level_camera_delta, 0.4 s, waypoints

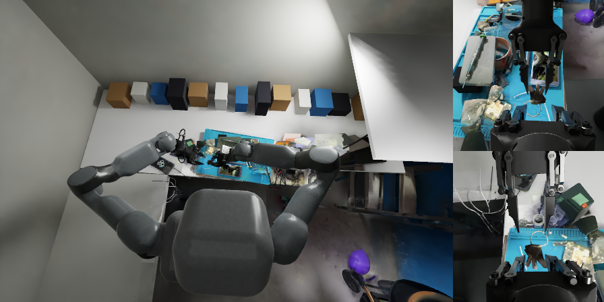R -93 1152 342, -57 82 5, 11 1 99, 35. L -140 1126 342, 57 82 -6, -10 0 -100, 44. Camera 1257, 0 94 34, 100 0 0

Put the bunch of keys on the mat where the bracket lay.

R499499500500500500465 L524536497500500500499
